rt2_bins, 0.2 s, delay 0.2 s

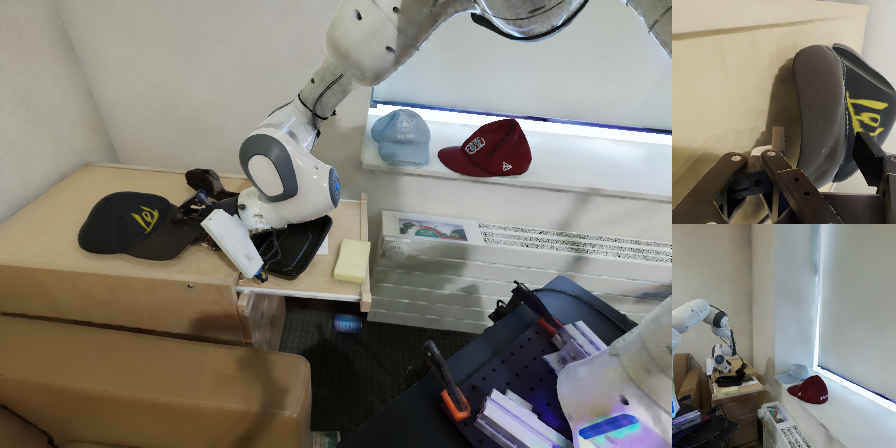R 663 362 45, 60 66 -46, 31 34 89, 53. Camera 81 410 506, 62 -46 -64, -55 -83 7

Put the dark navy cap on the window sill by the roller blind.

0 129 128 129 128 128 128 254
